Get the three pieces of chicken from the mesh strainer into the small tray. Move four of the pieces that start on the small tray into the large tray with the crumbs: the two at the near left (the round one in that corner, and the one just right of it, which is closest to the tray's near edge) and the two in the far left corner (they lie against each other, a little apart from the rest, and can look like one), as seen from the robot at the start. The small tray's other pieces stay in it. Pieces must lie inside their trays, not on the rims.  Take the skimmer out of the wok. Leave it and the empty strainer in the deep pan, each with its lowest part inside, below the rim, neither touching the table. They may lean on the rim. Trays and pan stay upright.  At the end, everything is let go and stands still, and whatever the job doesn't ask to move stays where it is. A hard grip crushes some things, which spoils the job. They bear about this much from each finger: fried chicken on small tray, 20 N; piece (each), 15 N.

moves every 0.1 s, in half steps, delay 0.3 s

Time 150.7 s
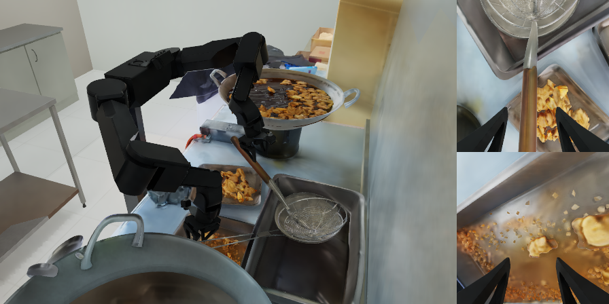C535 R472717429475595481569531565053e444617414 L528678498527595487422514439054e521594566

L500504500
L500506506
L500506506
L500504504
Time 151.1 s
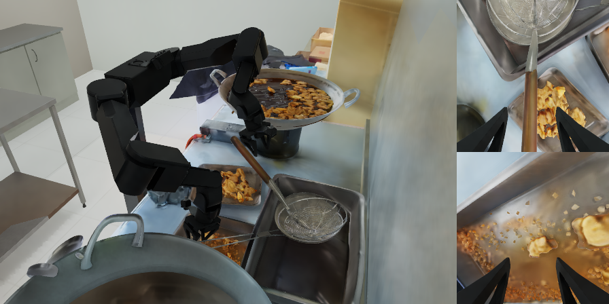C535 R472717429475595481569531565053e444617414 L528674496528595486422514439054e520591567

L496504501
hold
hold
hold
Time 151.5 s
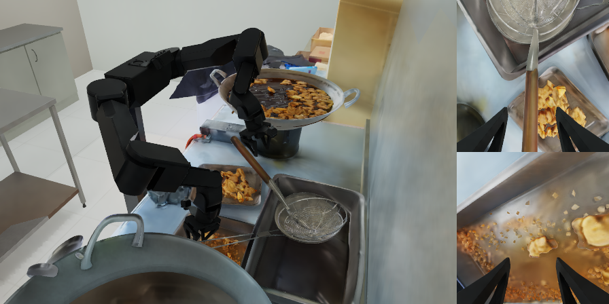C535 R472717429475595481569531565053e444617414 L529674497528595486422514438054e521591568

hold
hold
hold
hold
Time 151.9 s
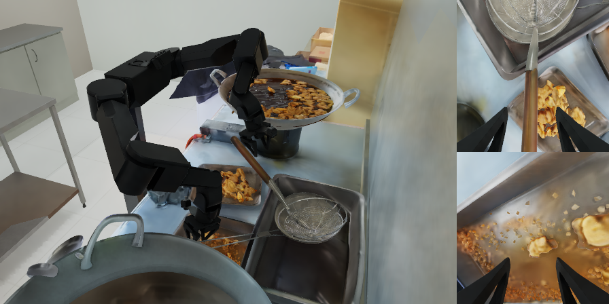C535 R472717429475595481569531565053e444617414 L529674497528595486422514439054e521591568

hold
hold
hold
hold
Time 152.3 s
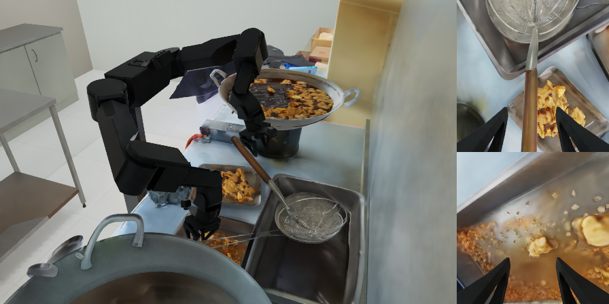C535 R472717429475595481569531565053e444617414 L528674497528595486422514439054e521591568

hold
hold
hold
hold
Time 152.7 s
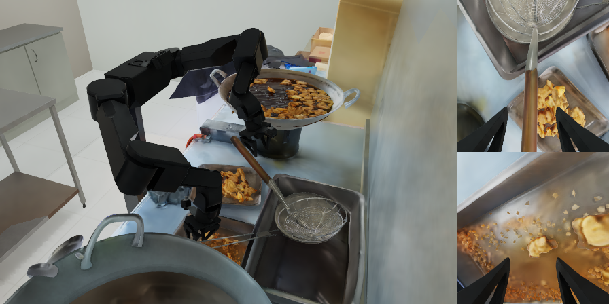C535 R472717429475595481569531565053e444617414 L528674497528595486422514439054e521591568

done
